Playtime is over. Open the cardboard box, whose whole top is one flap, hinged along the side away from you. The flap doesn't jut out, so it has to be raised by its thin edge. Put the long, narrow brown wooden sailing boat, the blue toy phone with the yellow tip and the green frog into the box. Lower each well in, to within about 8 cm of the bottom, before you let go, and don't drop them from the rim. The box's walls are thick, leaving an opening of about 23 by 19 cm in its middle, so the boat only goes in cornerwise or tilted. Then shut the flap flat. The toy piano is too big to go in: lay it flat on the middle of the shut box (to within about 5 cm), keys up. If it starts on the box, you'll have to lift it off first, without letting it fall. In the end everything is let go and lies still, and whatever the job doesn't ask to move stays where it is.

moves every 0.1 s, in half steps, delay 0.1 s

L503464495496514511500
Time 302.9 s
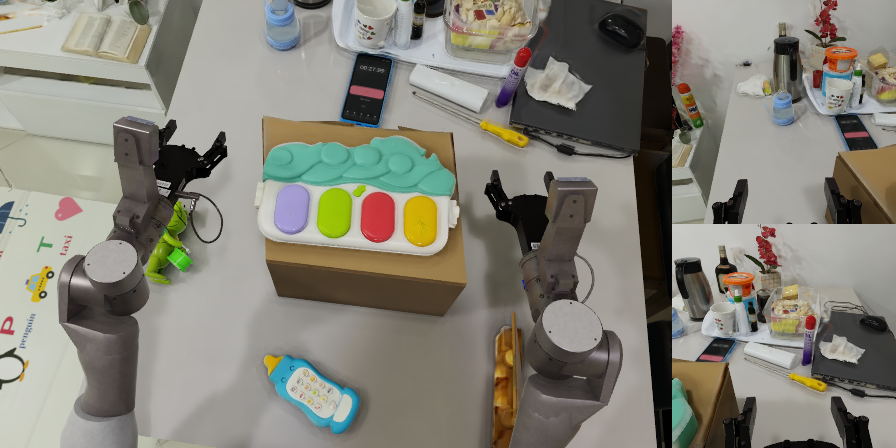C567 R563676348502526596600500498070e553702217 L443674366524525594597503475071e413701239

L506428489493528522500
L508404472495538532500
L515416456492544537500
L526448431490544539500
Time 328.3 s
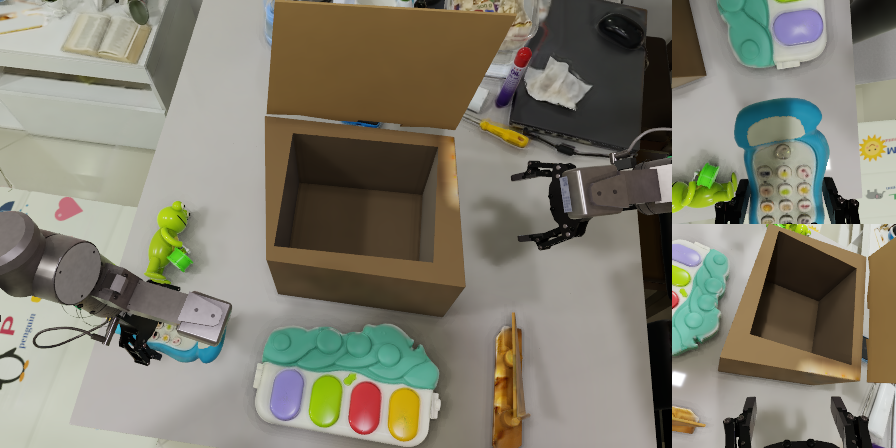C567 R554661324439577517485467593070e606617233 L439683294515599496476500403067e364613250

R504542434503450465500 L591458589502472502490
R506538433504450462500 L597474589502476500490e599436581
R508540433504450462500 L599486589502476500490e607448577
R505540431502450463500 L596488592503474503490
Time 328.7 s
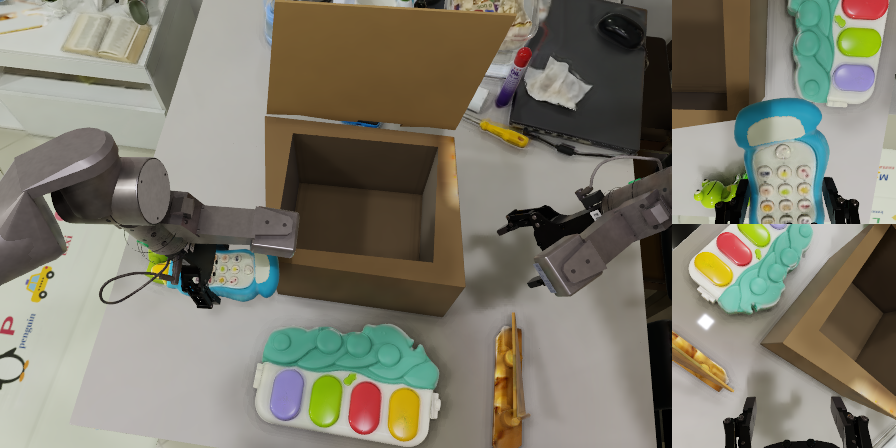C567 R555670311457590501446473580070e603607233 L458675311516599500495501400067e381600266

R504540434502450463500 L599490589500476502490
R504540434504450462500 L603490588502476500490
R504540432503450465500 L604492590502476498490
R501542430503448465500 L605494588500476498490e634500540
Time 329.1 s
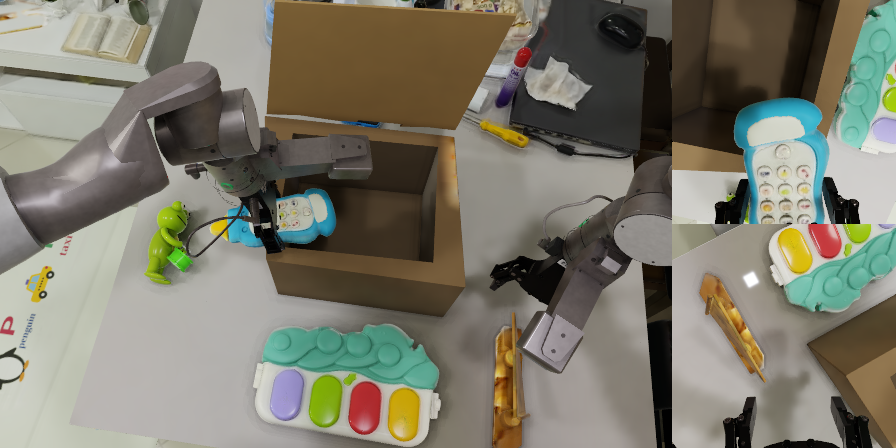C567 R557679298484598492417491555070e601602232 L477673329515599504513502401067e404597278

R502542432503448465500 L602504584500476498490e641504529
R500542433503448465500e484472501 L595508588504476501490
R504546434503450465500e481470506 L569524565502482502490
R508550433500450463500 L548536541500488500490
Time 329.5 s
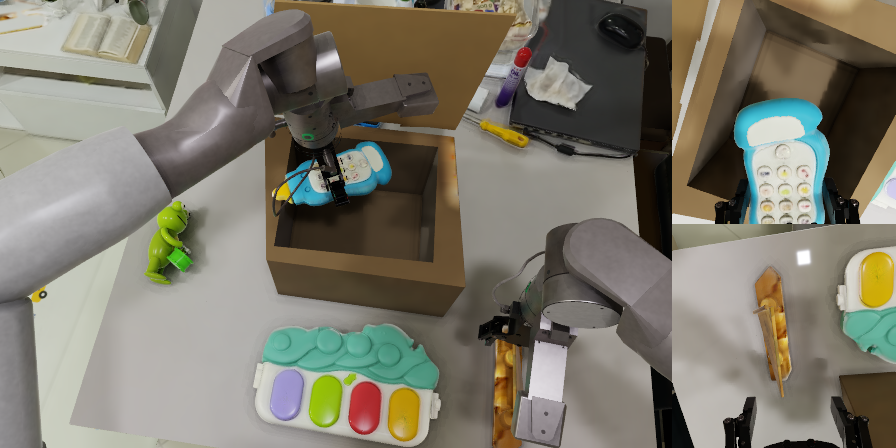C567 R558688285512599494403513522070e600599231 L496674346514599507529503404067e428600285

R509552447500462473500 L521526520500494500490
R509554459500472482500 L508508507
R505534476498486490500e493500514 L502498502
R499514486497496497500e492492508 Le507492494
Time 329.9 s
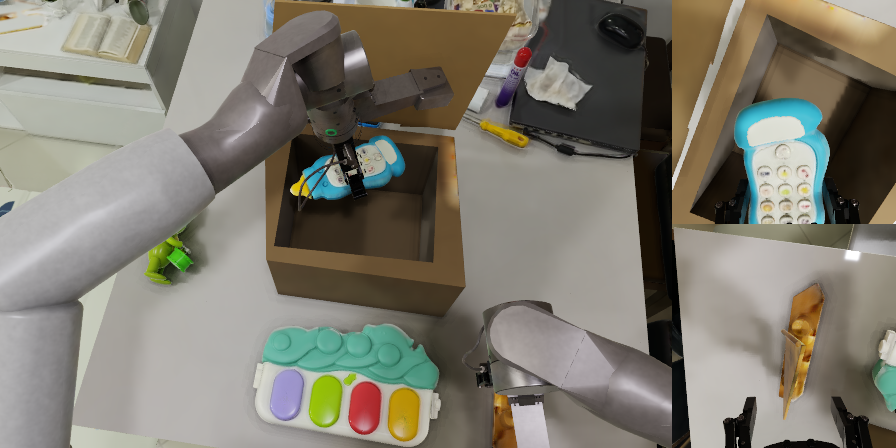C567 R560698276530595501405530499070e598598234 L500678349514599508532503405067e436604286

L502498500e507492494
L499496504
hold
L503498497
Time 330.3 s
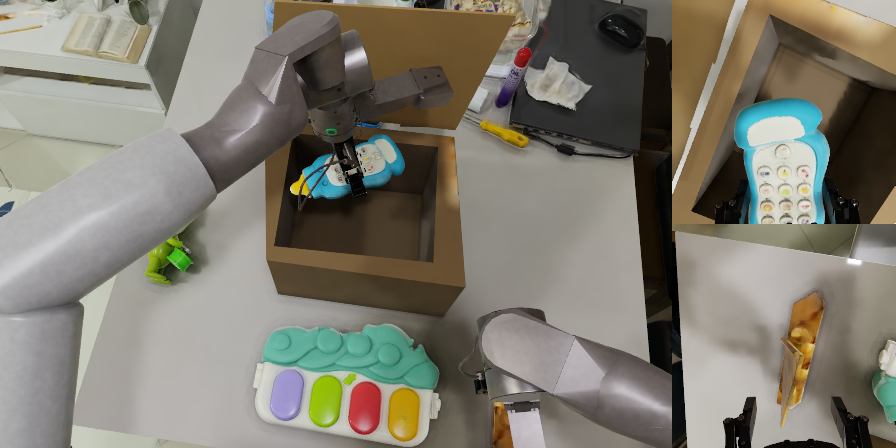C567 R560699275531595500405531498070e597598235 L500678350514599508533503406067e437603286

L503500497
hold
hold
hold
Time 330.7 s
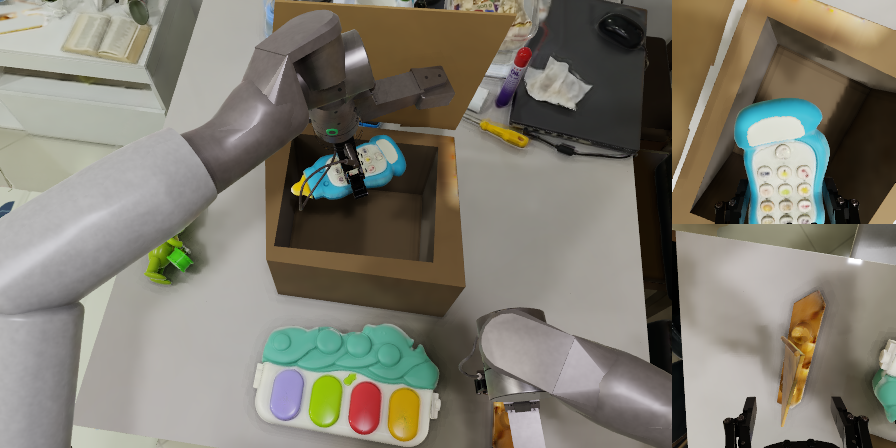C567 R560699275531595500405531498070e597597235 L500678349514599508533503405067e437604286

hold
L498522500500502500490
L496546501500504500490
L495572497
L495584497
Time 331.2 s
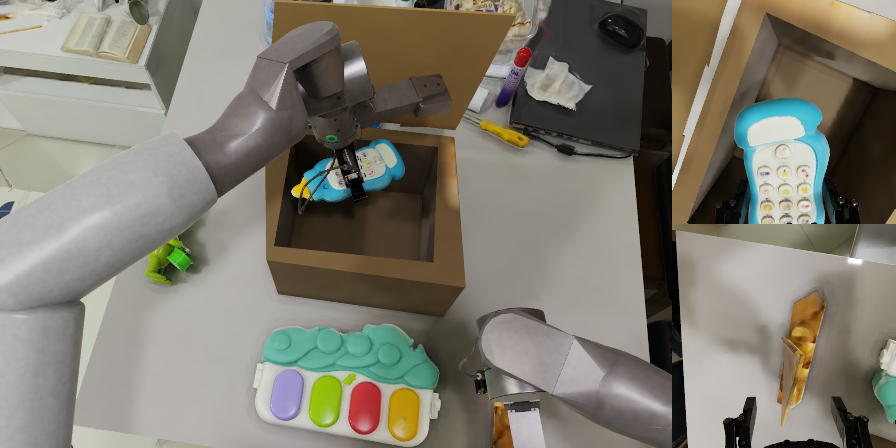C567 R560699275531595500405531498070e597597235 L500683350514599509531504405067e436606287

L497590495
L499592494
L499592494
L499592494
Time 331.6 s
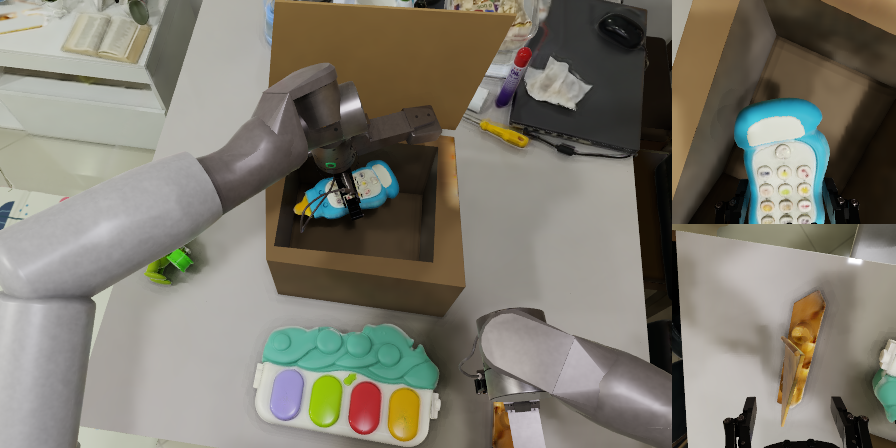C567 R560699275531595500405531498070e597597235 L500700350514599509531504405067e434615290

L497584495
L497576497
L500564498
L501556496
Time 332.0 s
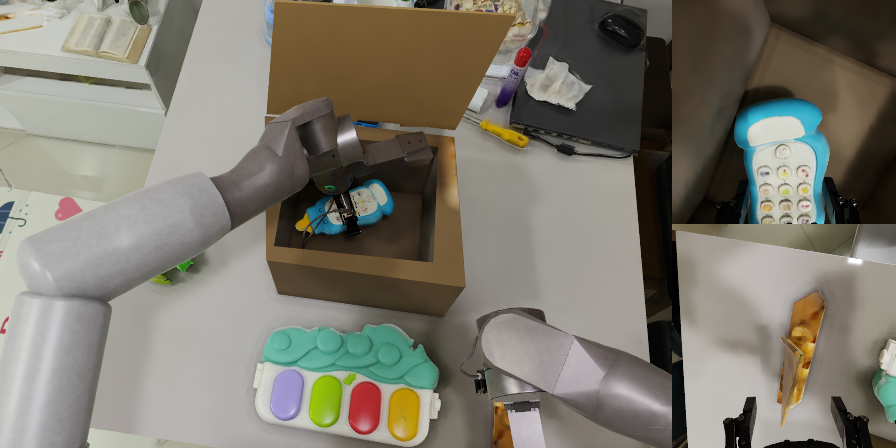C567 R560699275531595500405531498070e597597235 L500715350514599508531503405067e435624292

L500542498
L498534498
L498518500
L498508498
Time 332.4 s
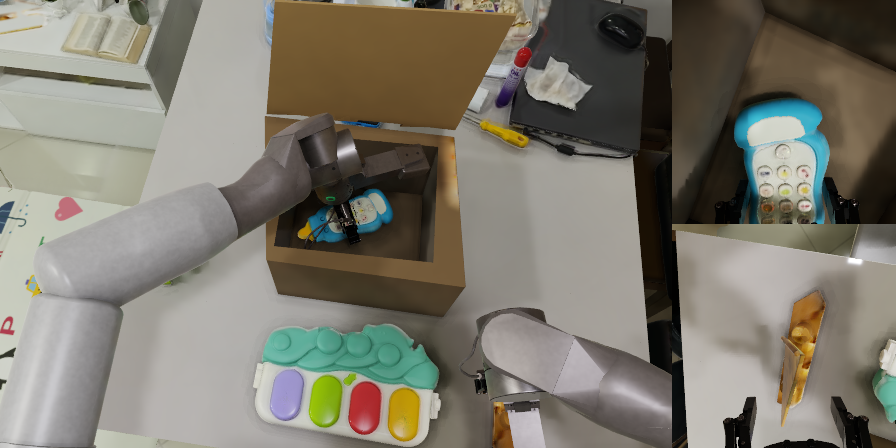C567 R560699275531595500405531498070e597597235 L500723350514599508531503405067e436629292

hold
hold
L500502500498500500514
hold
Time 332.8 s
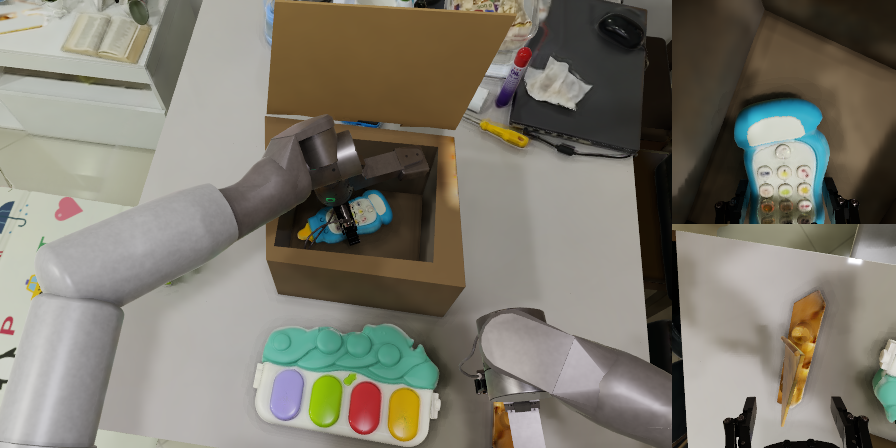C567 R560699275531595500405531498070e597597235 L500723349514599507531503405067e436629292

L496468499
L490436494
L492392500
L497370503
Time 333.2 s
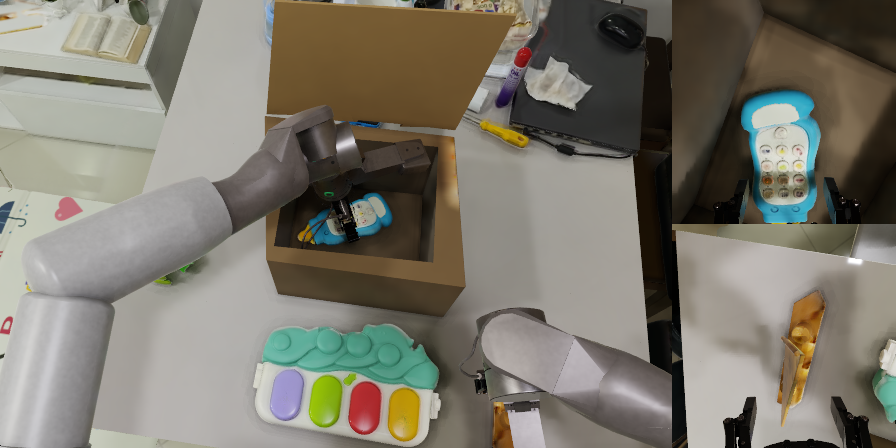C567 R560699275531595500405531498070e597597235 L499715348514599506531502405069e435624291

L499358506
L495358507
L478362503504492499500
L463362500505486497500
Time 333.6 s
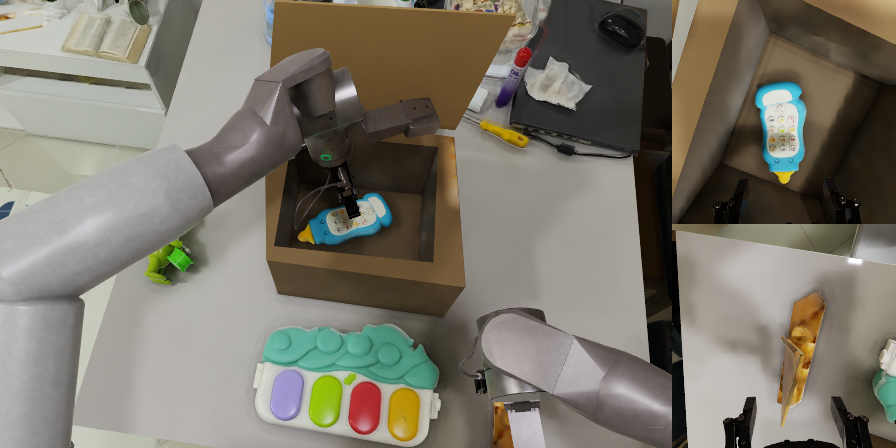C567 R560699275531595500405531498070e597597235 L498689348514599506531502405069e432608288

L424398490507470494500
L394430482508458492500
L366484476509454494500
L358514476511450494500e375460441
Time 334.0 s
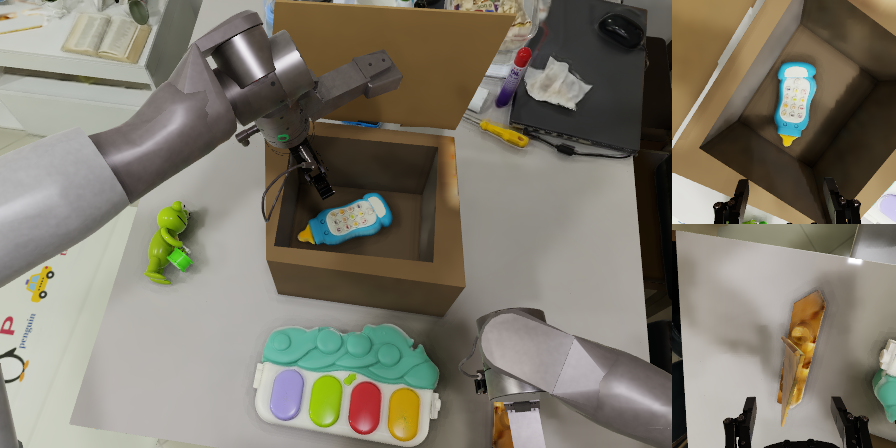C567 R560699275531595500405531498070e597597235 L484671346517597515551504414069e416596281

L350540467508446492500e375472435
L341546467508444492500e374486431
L348550468507446492500
L366548470506450490500
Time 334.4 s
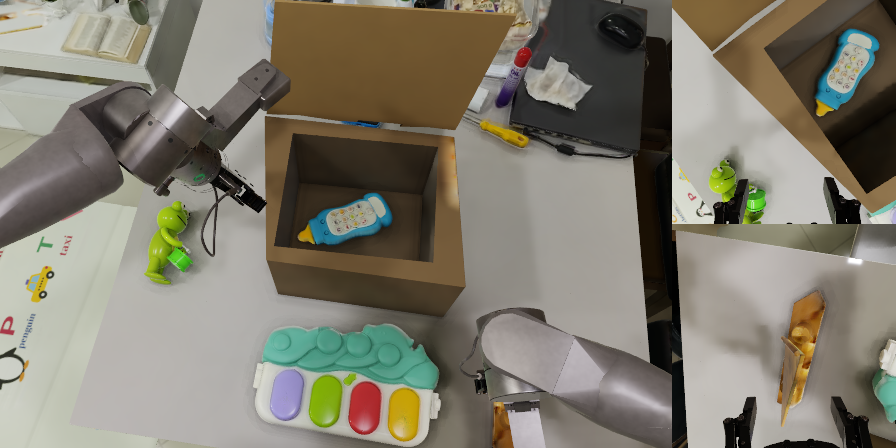C567 R560699275531595500405531498070e597597235 L457678342515595528579506438069e393592270

L374554474506454490500e388564447
L378560475506454490500e386592447
L398580481505458487500
L412590489504464489500
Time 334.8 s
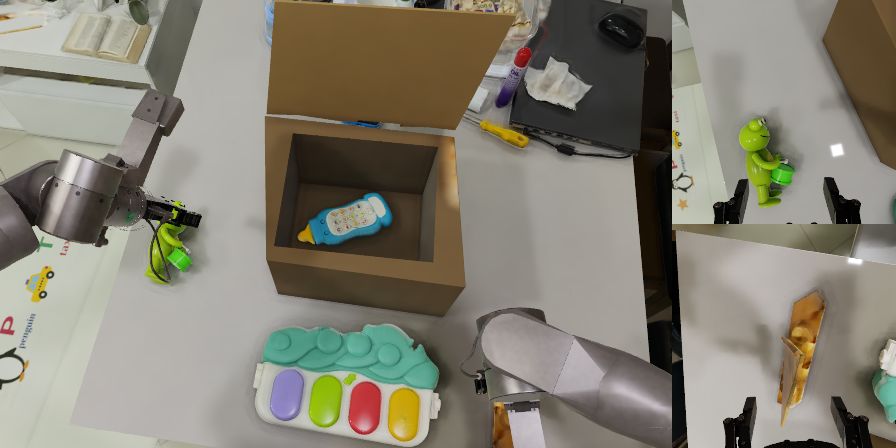C567 R560699275531595500405531498070e597597235 L431689338509592538595504468069e374603260

L439590495501476494500
L470580502499488496500e480564504
L492546502e489548506
L496520499
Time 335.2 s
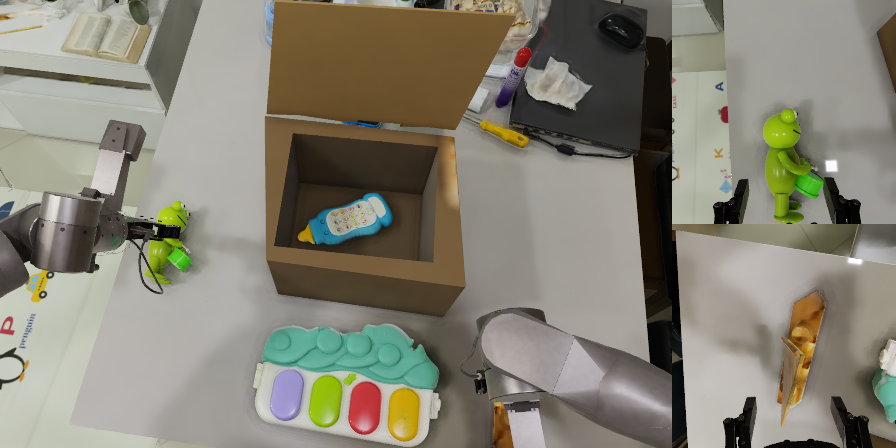C567 R560699275531595500405531498070e597597235 L421704338507591541598501482069e367614256

hold
hold
hold
hold
hold
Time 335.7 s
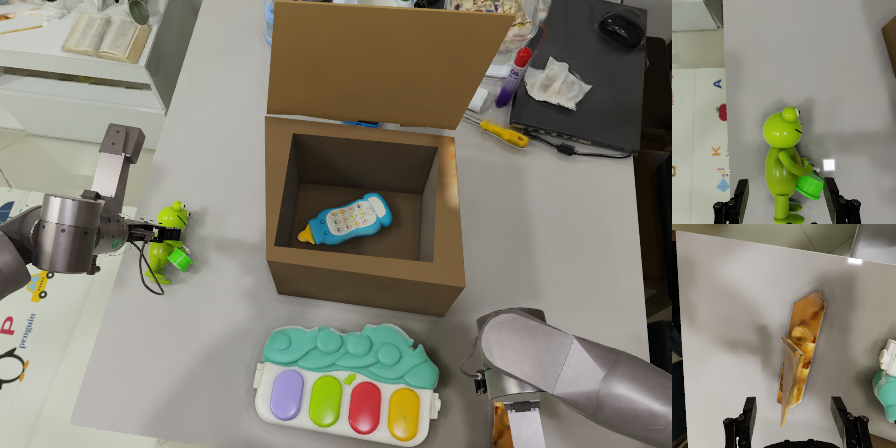C567 R560699275531595500405531498070e597597235 L421705338507591541598500482069e366616257

hold
hold
L500522510
L498544519500502500500
L500556518
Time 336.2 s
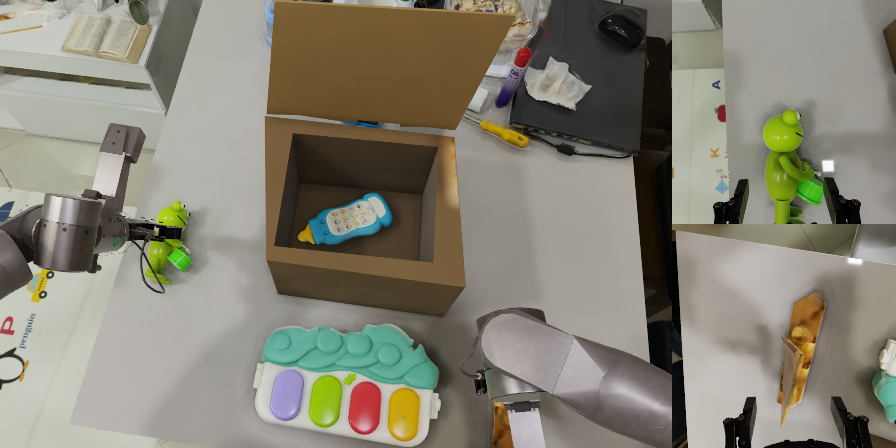C567 R560699275531595500405531498070e597597235 L421707339508591541598499482069e367617258

L501556516e507540523
L503552514e504548520
L502550510
L504540507
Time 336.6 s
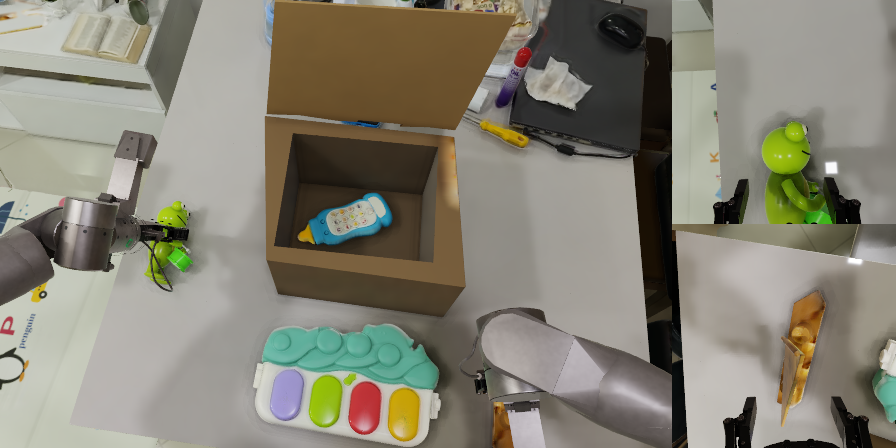C567 R560699275531595500405531498070e597597235 L420718343508591541598500481069e368622262

L506528507
L503514505
L502506502e500512502
Le498510500
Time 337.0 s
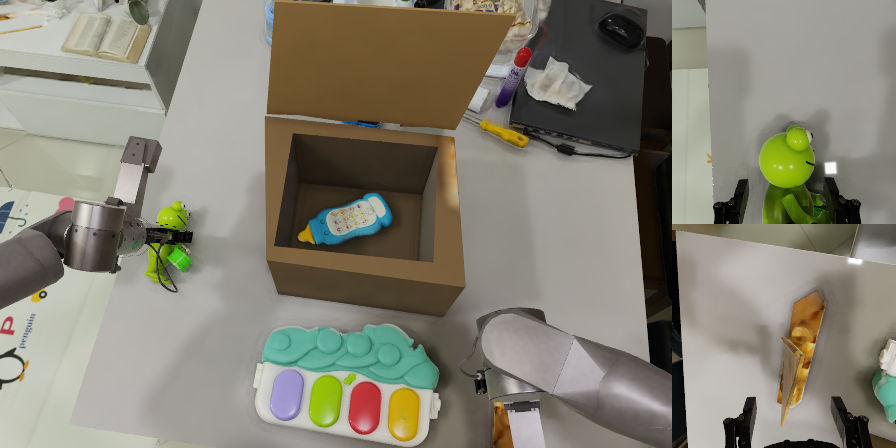C567 R560699275531595500405531498070e597597235 L421722344508591540598500482069e370624264

hold
hold
hold
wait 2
L500498502500500500460
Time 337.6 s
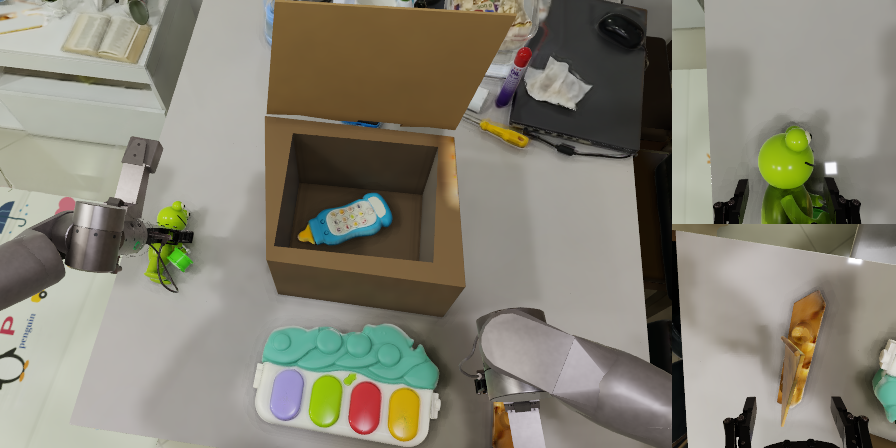C567 R560699275531595500405531498070e597597235 L421723344508591540598500482069e370625264

L500500500500500500460
L500500500500500500460
L500500500500500500461
L500500500500500500462
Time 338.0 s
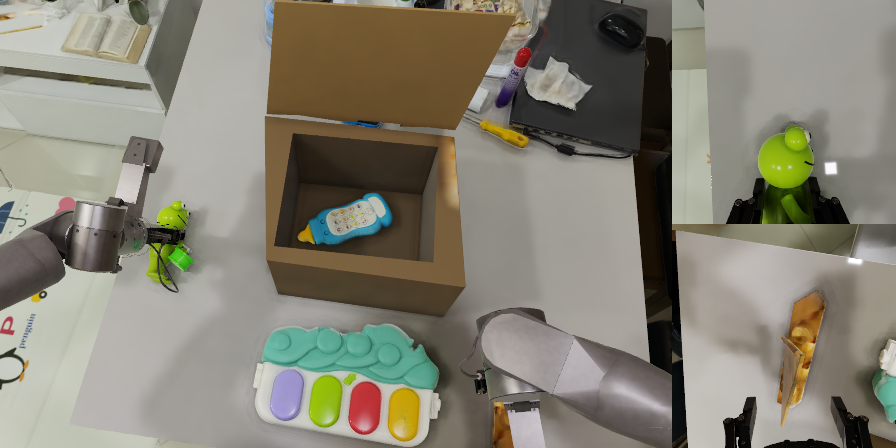C567 R560699275531595500405531498070e597597235 L421723344508591540598500482039e369625264

L500500500500500500462
L500468500500508500490
L500436500500514500490
L508394507502522500490
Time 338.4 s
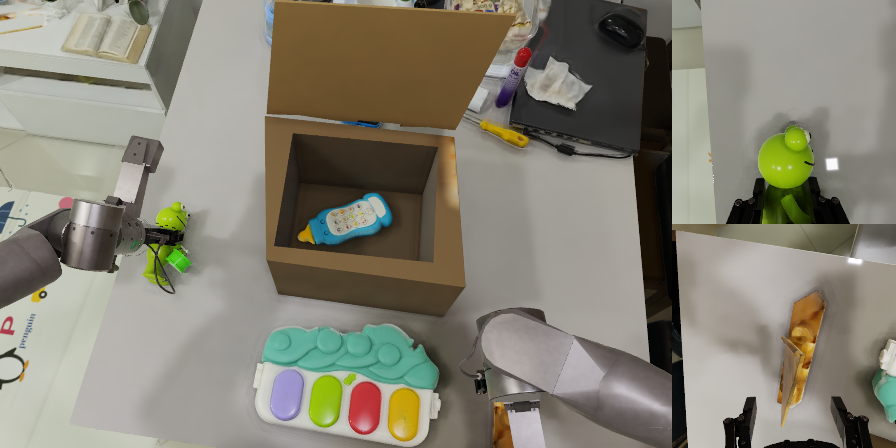C567 R560699275531595500405531498070e597597235 L421720343509592539598500478039e369624263

L516374507504526499490
L537368510505530497490
L553372507503532497490e503478497
L575386504504532499490e518472519
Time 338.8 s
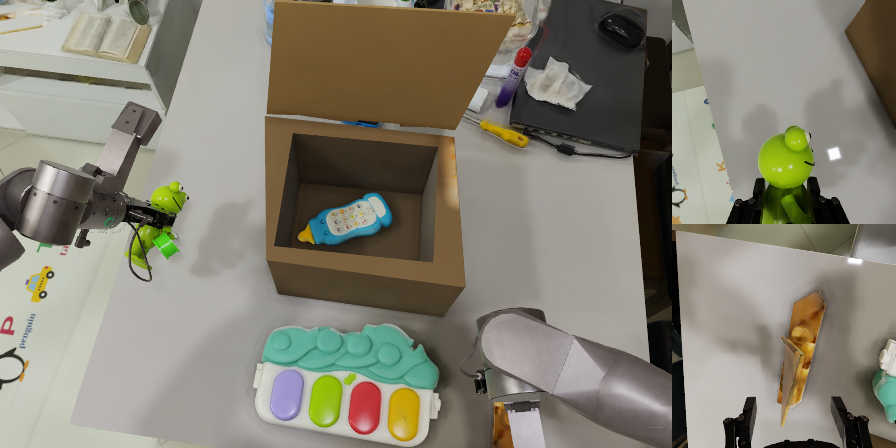C567 R560699275531595500405531498070e597597235 L425697343517592536591500459039e367619259

L593400506504532499490
L611422500502534500490
L617436501502532500490
L624450497502528500490
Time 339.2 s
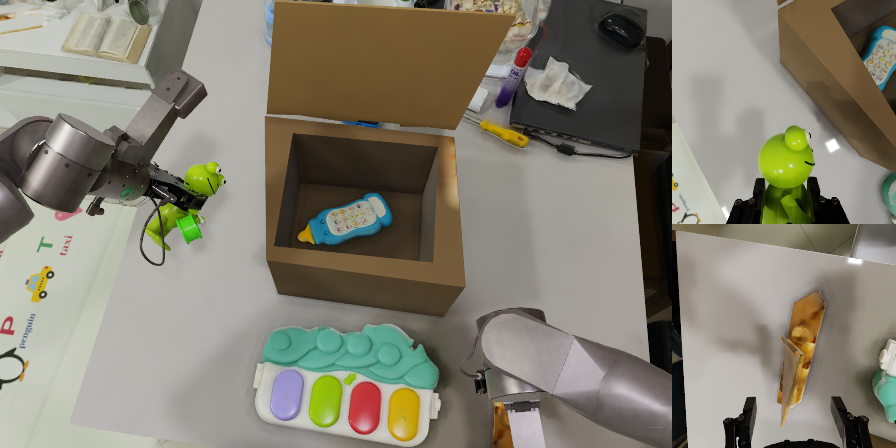C567 R560699275531595500405531498070e597597235 L444680343525591532580499440039e373613265

L627458499502528500490
L628460497500528500490e580452546
L626462497500528500490e587450540
L625460499502528500490
